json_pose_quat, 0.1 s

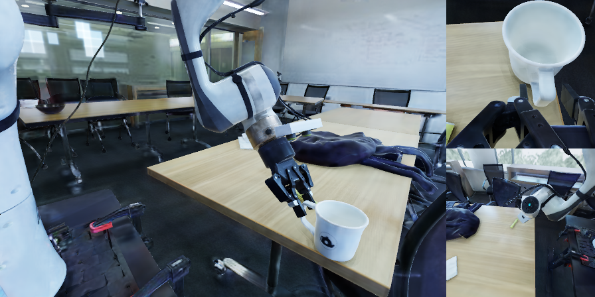R 507 -140 65, 3 -67 -74, -100 -7 3, 45. Camera 81 -368 345, 60 74 -31, 78 -62 3
{"arm": {"position": [0.507, -0.140, 0.065], "rotation": [0.252, 0.686, -0.634, 0.253], "gripper": 0.045}}

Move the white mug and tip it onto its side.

{"arm": {"position": [0.509, -0.141, 0.062], "rotation": [0.241, 0.686, -0.638, 0.255]}}
